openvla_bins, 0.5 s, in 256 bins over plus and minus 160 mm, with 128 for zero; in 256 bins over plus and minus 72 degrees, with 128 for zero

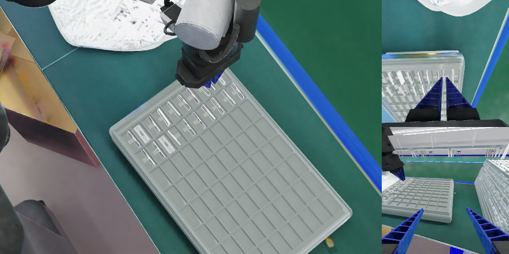R 54 281 901, 64 -59 50, 74 65 -18, 103. L 36 -84 1086, 0 29 96, 79 -59 18, 11. Camera 1105, 0 -30 -96

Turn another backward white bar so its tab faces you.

128 128 128 128 128 128 255 128 126 123 128 128 128 0
